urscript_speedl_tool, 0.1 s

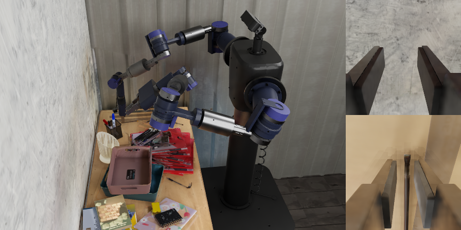R -312 1311 1856, -1 100 0, -19 -1 98, 14. L -209 944 1418, -78 61 -10, 13 0 -99, 28. Camera 1333, 0 56 83, 100 0 0

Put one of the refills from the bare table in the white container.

speedl(in_tool([0.001, 0.000, 0.004, 0.00, 0.00, 0.00]), a=5) # right
rq_move(219) # right
speedl(in_tool([0.000, 0.000, 0.000, 0.00, 0.00, 0.00]), a=5) # left
rq_move(178) # left
